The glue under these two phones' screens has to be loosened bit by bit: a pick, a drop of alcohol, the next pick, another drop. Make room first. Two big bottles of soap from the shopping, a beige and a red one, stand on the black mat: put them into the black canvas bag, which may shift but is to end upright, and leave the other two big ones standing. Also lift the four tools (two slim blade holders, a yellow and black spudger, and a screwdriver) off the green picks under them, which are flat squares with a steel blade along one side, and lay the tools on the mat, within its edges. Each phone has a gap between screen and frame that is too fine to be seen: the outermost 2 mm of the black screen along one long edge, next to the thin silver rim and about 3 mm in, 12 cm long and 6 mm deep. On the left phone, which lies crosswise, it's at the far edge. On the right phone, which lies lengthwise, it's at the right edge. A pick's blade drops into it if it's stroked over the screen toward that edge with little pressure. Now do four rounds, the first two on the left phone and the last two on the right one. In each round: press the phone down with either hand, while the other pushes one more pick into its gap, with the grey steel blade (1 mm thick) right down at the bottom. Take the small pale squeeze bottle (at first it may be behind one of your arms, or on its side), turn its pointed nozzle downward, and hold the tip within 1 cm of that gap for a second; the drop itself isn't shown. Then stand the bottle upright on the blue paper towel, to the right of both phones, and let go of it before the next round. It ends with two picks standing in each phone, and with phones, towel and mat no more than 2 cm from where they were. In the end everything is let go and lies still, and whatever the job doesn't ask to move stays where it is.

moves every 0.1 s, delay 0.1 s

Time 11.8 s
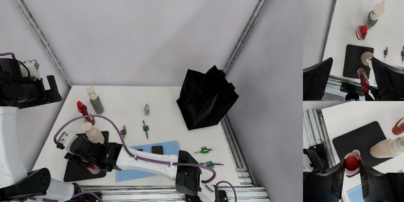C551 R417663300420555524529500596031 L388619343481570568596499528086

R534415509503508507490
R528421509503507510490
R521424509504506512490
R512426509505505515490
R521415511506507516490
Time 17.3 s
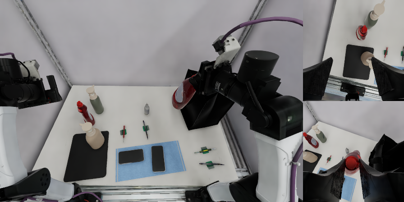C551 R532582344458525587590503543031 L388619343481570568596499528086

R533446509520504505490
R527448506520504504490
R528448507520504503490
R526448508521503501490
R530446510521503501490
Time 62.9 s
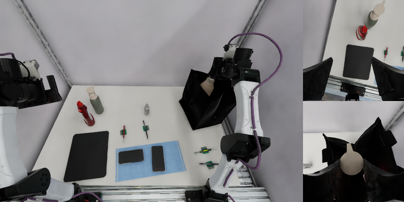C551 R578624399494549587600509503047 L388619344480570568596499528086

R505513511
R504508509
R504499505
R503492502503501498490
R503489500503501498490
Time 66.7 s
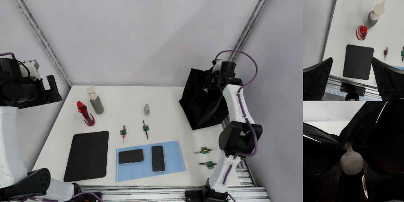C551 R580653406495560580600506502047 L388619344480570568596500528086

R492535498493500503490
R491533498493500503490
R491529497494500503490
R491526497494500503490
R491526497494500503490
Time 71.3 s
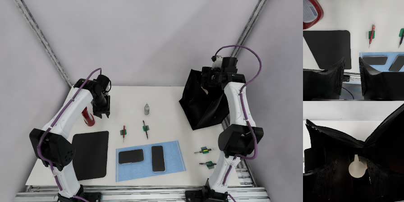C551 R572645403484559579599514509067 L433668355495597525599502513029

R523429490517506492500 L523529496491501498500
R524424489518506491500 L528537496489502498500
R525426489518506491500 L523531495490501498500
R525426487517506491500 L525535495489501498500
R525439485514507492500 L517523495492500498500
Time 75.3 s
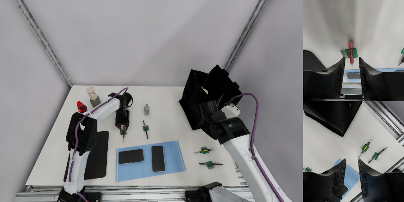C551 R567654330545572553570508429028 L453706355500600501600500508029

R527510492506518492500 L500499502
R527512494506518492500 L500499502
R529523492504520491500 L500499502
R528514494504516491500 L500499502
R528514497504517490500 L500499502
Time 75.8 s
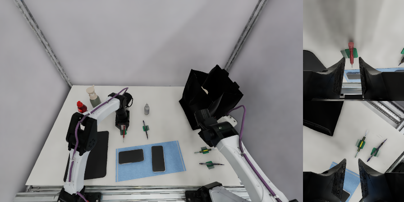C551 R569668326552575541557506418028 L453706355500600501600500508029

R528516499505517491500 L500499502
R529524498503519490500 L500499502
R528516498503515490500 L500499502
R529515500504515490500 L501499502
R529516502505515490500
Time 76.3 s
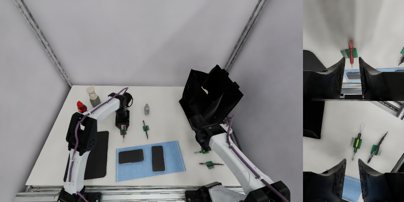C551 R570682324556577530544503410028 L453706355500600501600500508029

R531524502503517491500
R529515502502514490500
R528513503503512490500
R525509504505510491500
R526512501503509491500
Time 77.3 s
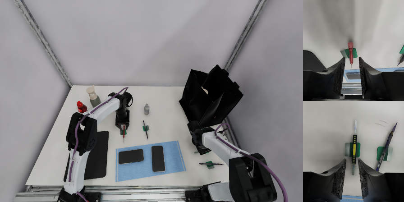C551 R574703324560578516525501403028 L454706355500600502600499508029

R522496500502503490500
R522495501502503490500
R522495500502502490500
R522496500501502490500
R522493500501502490500
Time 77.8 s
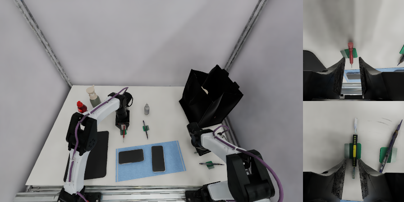C551 R574707324560578516524502403028 L454706355500600502600499508029

R522490500501502490500
R521487500501502490500
R521487499501502490500
R521487499501502490500
R521487499501502490500
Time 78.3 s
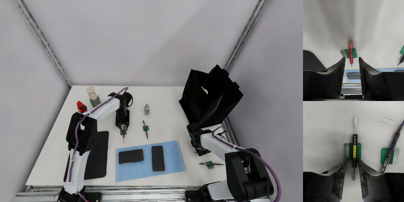C551 R574708324560578516523502403028 L454706355500600501600499508029

R520487499500501490500
R517487500500500491500
R512489500500499492500
R509491500500499494500
R505494500500499496500
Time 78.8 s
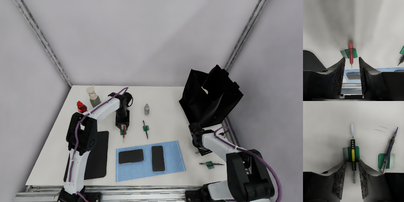C551 R578706325565574516521502402028 L454706355500600501600499508029

R502497500
hold
hold
hold
hold
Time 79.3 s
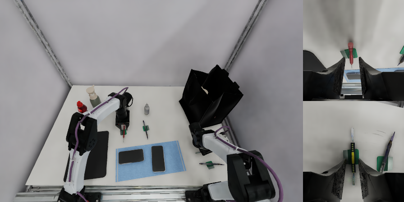C551 R580705325567572516522501403028 L454706355500600501600499508029

hold
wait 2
R501502501500498500495 L500503498500500500494
R503504501500497499495 L500506497500500500494
R504505500500496499500 L500508496
R504507499501497499500 L499511494
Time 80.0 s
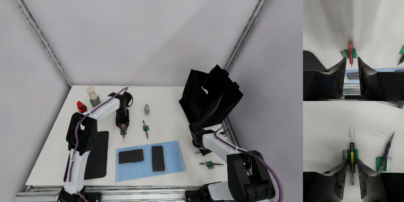C551 R580705324567572516524500403024 L454706356501600502600499508023

R504509500 L498513492
R504509501502498499500 L498513492
R504509502 L499512493
R503508501 L499510494
R503505502 L499508494
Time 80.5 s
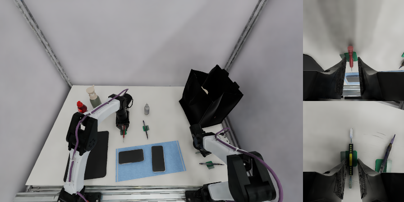C551 R581707324567572518527499404024 L454709355501600502600499508023

R502504502 L499507493
R502504500 L498507492
R502504500 L498507492
R502504500 L498507491
R502504499 L498506492
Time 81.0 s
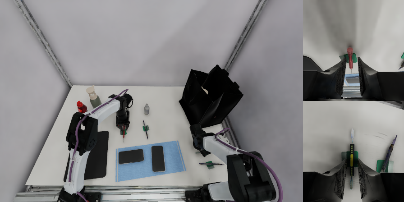C551 R581707324567572519527500404024 L454710355501600503600499508023

R501504499 L499503495
R501504499 L499502496
R500504498 L499502495
R499504498 L499502495
R498504498 L500502496
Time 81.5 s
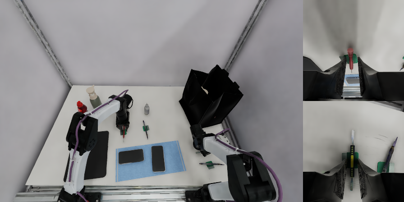C551 R582707325568570520527502404024 L454710355501600503600499508023

R498503497 L500502496
R498503497498500501476 L500502496499500500477
R498503497498500501476 L500502496499500500477
R498504498498500502486 L499503496499501500485
R497504498498500502493 L499502496499501501491
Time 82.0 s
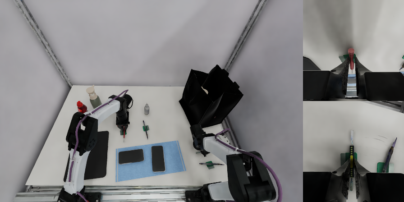C551 R582707325569570520527501404009 L454710355501600502600498508010

R497504498498500502493 L499502496499501501491
R497504498498500502493 L499502495499501501491
R496489498 L499490495
R495475499498499502493 L498478495
R483458501498493502493 L495460493499497501491
R472443505500487502493 L492443490500494501491
R463443507501482502493 L489432490503488500491
R460453501499479502493 L485426489507484500491
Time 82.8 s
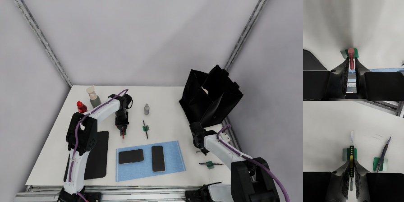C551 R578698325567571524532501405009 L453706352500600498599501510010

R465466495496481501493 L483429489508483500491
R463471493496480501493 L478437485507480500491
R459469496497478501493 L473447481505477501491
R465472499499482501493 L474462482502480502491
R463473499500481502493 L473466480502478502491
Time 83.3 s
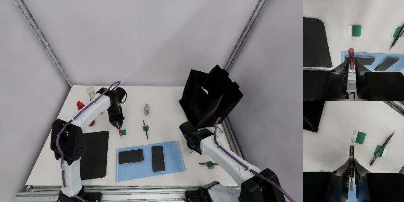C551 R564689324558572537556498417009 L449686348500600506596498529010

R461475498500480502493 L473467480503477502491
R466478498500483502493 L476473481503481502491
R462477500501481503493 L474470482504479502491
R460478500501480503493 L474471481505478501491
R463480500501482503493 L477477483503481501491
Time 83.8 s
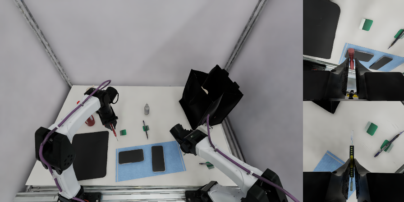C551 R552686323549573548573496431009 L443679342497600508587499550010

R459481500501481503493 L474478482504479501491
R457482500500480503493 L474479482504478501491
R460483500500482502493 L476484483503481501491
R456484499500480502493 L474484484504480501491
R453485499501480503493 L474487484504479500491
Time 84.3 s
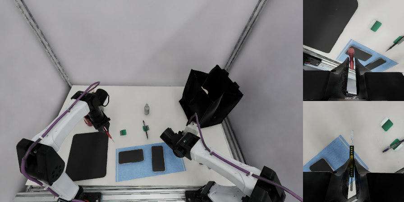C551 R538683321536574556587495450009 L435674335495599509573497568010

R457486499501482504493 L476490485503481501491
R452485500501480505493 L474492488503480500491
R449484501502479505493 L473495491504479500491
R453483501502481505493 L475498491503481500491
R448483500502480505493 L475501495503480499491
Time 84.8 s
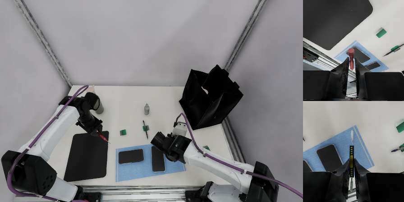C551 R525683319523576561596494471009 L427674329493600508555497583010

R447483500502479505493 L475503499504479498491
R451483500502481505493 L477504500504482498491
R447483499502479506493 L476508501503481498491
R445482498502478506493 L477509503504480497491
R449482498502480506493 L480508503504482497491
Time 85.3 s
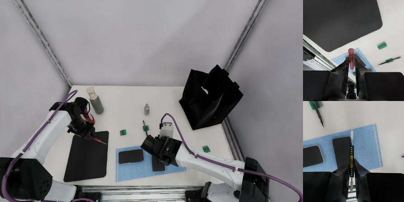C551 R512682317510577564600493493009 L419679327493600505535498594010

R445482497502479507493 L479513505503481496491
R444482497501478507493 L480516508504481496491
R447481497501480507493 L482514509504483496491
R444481496502478507493 L482521511503482496491
R443481495502477507493 L483526514502482496491
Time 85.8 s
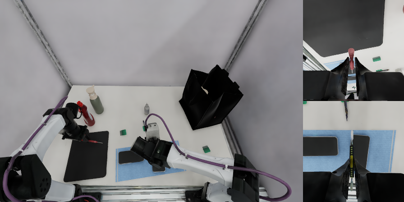C551 R497682315495578563598494516009 L410687327494600503513498599010

R446481495502479507493 L484529513500483496491
R442480494502478507493 L485534512500484496491
R440480493502477508493 L486535513501485497491
R445479493502479508493 L489530512502487497491
R442480492501477508493 L492529512502491498491
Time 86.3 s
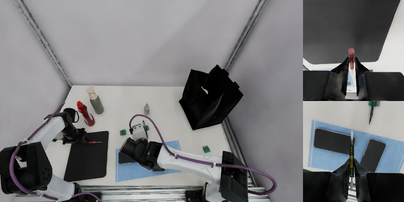C551 R483683313481579559592494538009 L405700328497600499494501600010

R440479491501475508493 L495528511503494498491
R445478492502478508493 L496522509504496499491
R443479489502476509493 L497513507503497499491
R441478488502475509493 L496503507503498499491
R446478490502478509493 L497498507503498499491
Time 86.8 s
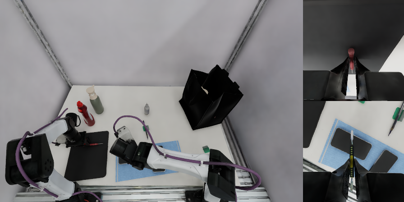C551 R469683311468580551581495559009 L404710329498600498489502599010

R442478489502477510493 L497498506503498499491
R441478487502475509493 L497498505
R447477488501478510493 L498498503
R443478486501476510493 L498498502
R442479484501475510493 L499498501
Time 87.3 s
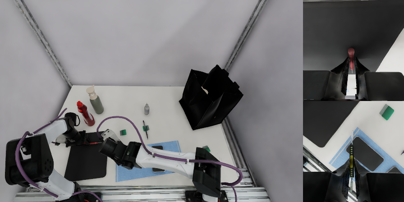C551 R455684308456580541565497576009 L403710331499600501487499599010

R447478486502478510493 L500498501
R444480485502476510493 L500498501
R443482483502474510493 L500498501
R447479486502477510493
R446484484502476510493
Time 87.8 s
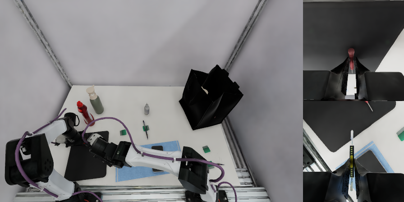C551 R441686306447579529546499589009 L403710331499600501487499599010

R446487482502475510493
R449484483502477510493
R447489481502476511493
R447491480501475511493
R451489481501477511493
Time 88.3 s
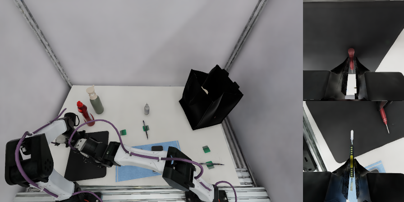C551 R428692303441579517526499597009 L403710331499600501487499599010

R450494480501476511493
R454497479502475511493
R454496478502476511493
R461498479501479511493
R468495481501484511493
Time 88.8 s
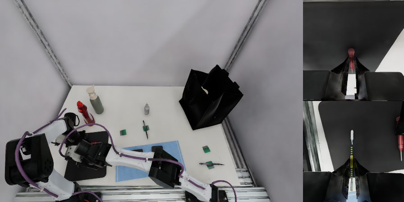C551 R416701300437577503504499600009 L403710331499600501487499599010

R474492483500487511493
R474487486501489511493
R475487486501490511493
R477489486500492510493
R477487487500492510493
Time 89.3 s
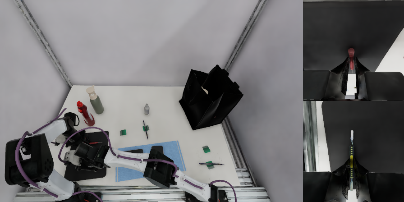C551 R413707299436576497495499600009 L403710331499600501487499599010

R477488486500492510493
R478489486500492509493
R479490486500493508493
R480490486499493508493
R481490486499494508493
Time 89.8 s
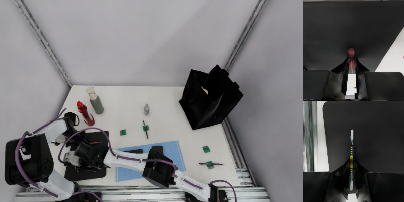C551 R412708298434575496492499600009 L403710331499600501487499599010

R482490486499494507493
R482490486499494507492
R483489486499494507493
R483489486499495507492
R485490487499495506492
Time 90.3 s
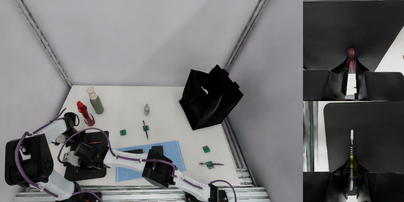C551 R410708298433574495491499600009 L403709331499600501487499599010

R487490489499496505492
R491490491500497504492
R496491496
R500491502
R502492507
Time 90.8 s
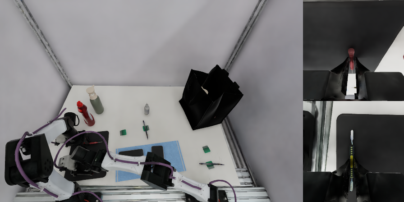C551 R406707293430571490485500599008 L403709331499600501487499599010

R503493509
R503494508
R503494507
R502494504
R502494504
R502494504
R502494503
R502494503
R502495502
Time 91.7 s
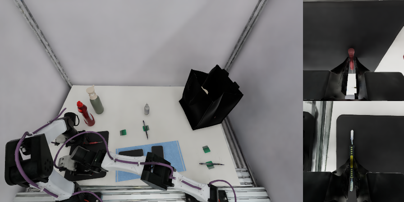C551 R406707293430571490486499599009 L403709331499600501487499599010

R502497501
hold
R502503499
R501504499
R501503499
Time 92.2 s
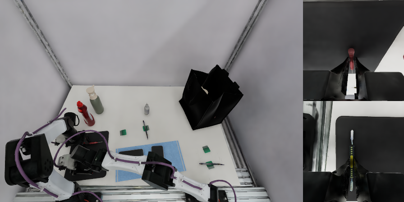C551 R407705294429570491486498599009 L403709331499600501487499599010

R500503499
R500502499
R500502499499500499517
R500502499499500499517
R500502499499500500515
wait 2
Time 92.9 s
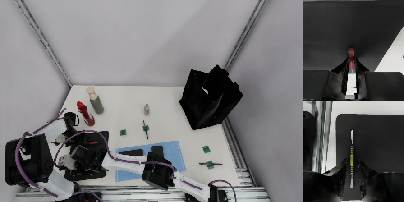C551 R407706294430571491486499599024 L403709331499600501487499599010

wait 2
R500487500500501500500 L500500500500500500515
R502474501500502500500 L500500500500500500515
R512460503499509499500 L501488500500500500514
R522448506499516498500 L501475500500501501500
R534443508498523498500 L507459499502505503500
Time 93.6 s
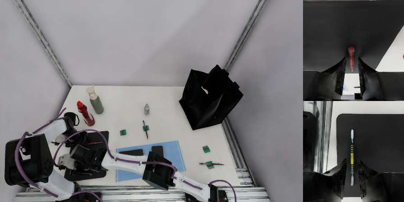C551 R408702294431572492489500599024 L403708331499600501487499599024

R543446509498527497500 L512449497504510504500
R547462508497529496500 L520451492504515506500
R547477508497529495500 L524457489503518508500
R539492507497524494500 L519472488501516508500
R540496507497525494500 L520477491501517509500
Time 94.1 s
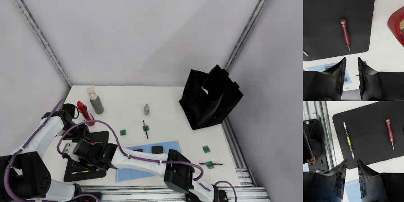C551 R422682296431572510516502599024 L409689333495599513499487599024

R543494507497526495500 L521478495502518511500
R538496505498522495500 L517483498502516509500
R540492506499523497500 L520483504503517510500
R541491507499525498500 L521485506504518511500
R537499506499521497500 L516490506503515510500
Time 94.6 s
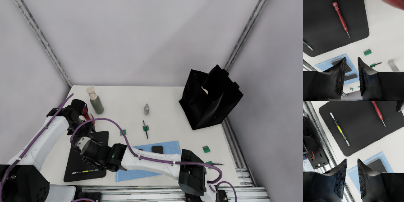C551 R435679299438575524540504592024 L418680333490598519519483597024

R539499507499523496500 L524492510503518510500
R542499508500525496500 L524495514503518511500
R538504506500521495500 L519498513503515510500
R543504506500523495500 L525503517503517511500
R544503507500525496500 L525507520503517512500
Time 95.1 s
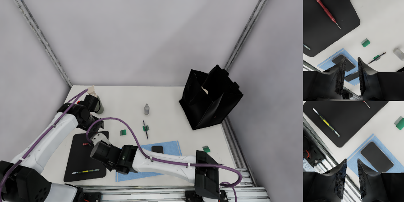C551 R447676301447577536560504580024 L429674336487596527541481589024

R540506506500522496500 L522507521503515511500
R543506506500523496500 L529508523504517510500
R544505508501524496500 L530509525505517510500
R542507507500522495500 L529508526506516509500
R545506508501523495500 L534510527506517509500
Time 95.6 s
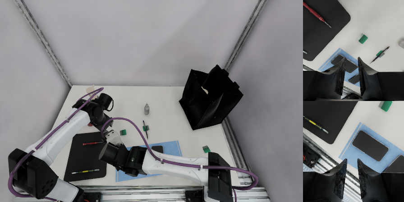C551 R459676302457578546577505564024 L439675341484594531559484579024

R546506509501524495500 L535512527506517510500
R547508508501523494500 L535511527507517510500
R549507508501523494500 L539513527507517510500
R549507508501523494500 L538515526507517510500
R549508507501523494500 L537514526507516510500
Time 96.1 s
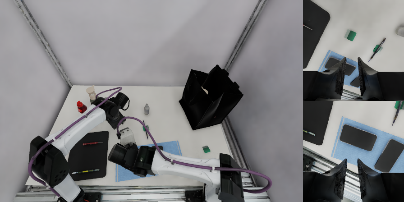C551 R471675304469579554589505544024 L453677348484591538575486565024

R539508506501518494500 L527512521506512508500
R535508505502516494500 L523512518506510507500
R532509505502514493500 L519511517506509507500
R532509505502513493500 L520511517506509506500
R531507505502512493500 L521513516505508506500
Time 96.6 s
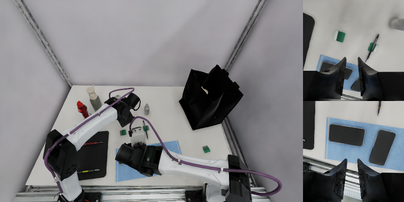C551 R481675305479579557596505528024 L463680352484589543583489554024

R528507505502510493500 L517512514504507506500
R526506504502509493500 L515511514504506505500
R524507504502508493500 L513510513504505505500
R524508504502508493500 L512510512504505505500
R524507504503507493500 L513510511504505504500
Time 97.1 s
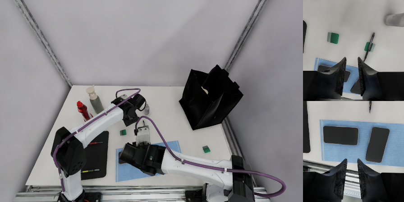C551 R485675306484580558598505520024 L467682355484588545587490548024

R523507504503507493500 L513511511504505504500
R521506504503506493500 L510510510504504504500
R518506504502505493500 L508509510504503504500
R517507504502504493500 L506508510504502503500
R516507503502503493500 L505507509503502503500
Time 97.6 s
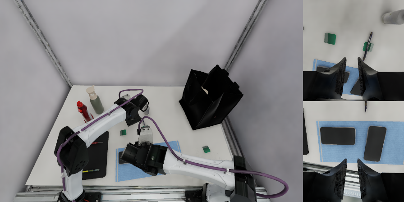C551 R487675306486580559599505516024 L470683355485587547589491545024

R515507503502503493500 L505507509503502503500
R515507502502503493500 L504507509503502503500
R513506502502503494500 L504507507503502503500
R509504502502502496500 L503505505
R505502502501501497500 L501502503
